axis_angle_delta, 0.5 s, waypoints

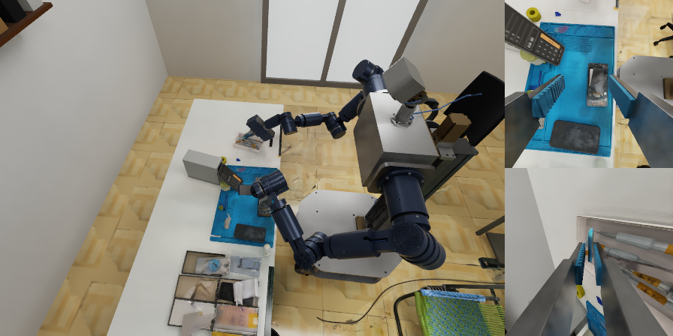R 591 -368 46, 72 -10 -69, -68 9 -72, 11. L 473 80 170, 4 -52 -85, -100 -9 1, 54. Camera 420 710 1197, 7 -59 -80, -99 -12 -1

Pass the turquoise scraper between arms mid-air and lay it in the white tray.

right position: -3.1 0.6 5.0; rotation: 0.86 0.27 0.43 0.2; gripper: 1.5
left position: -0.1 0.1 0.0; rotation: -0.08 0.16 -0.98 0.2; gripper: 5.4
